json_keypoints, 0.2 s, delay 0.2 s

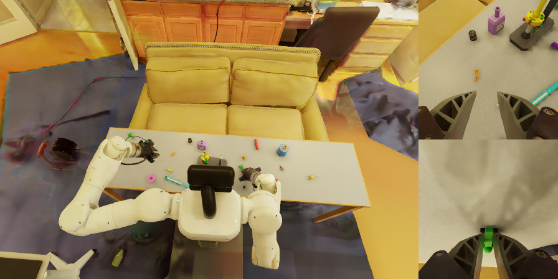R 345 -194 222, 56 33 -76, -52 86 0, 8. L 345 320 394, 34 -45 -83, -80 -60 0, 27. Camera -164 -8 1500, 49 3 -87, 6 -100 0
{"right": {"points": [278.2, -234.2, 312.5, 352.6, -205.8, 221.6, 338.3, -182.2, 221.5]}, "left": {"points": [304.5, 373.6, 493.0, 326.0, 305.9, 393.5, 363.7, 334.0, 393.6]}}

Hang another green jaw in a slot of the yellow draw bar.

{"right": {"points": [278.2, -234.1, 338.6, 350.9, -202.3, 248.0, 340.5, -185.2, 247.9]}, "left": {"points": [304.5, 373.6, 493.1, 325.8, 305.7, 393.6, 364.0, 334.2, 393.7]}}
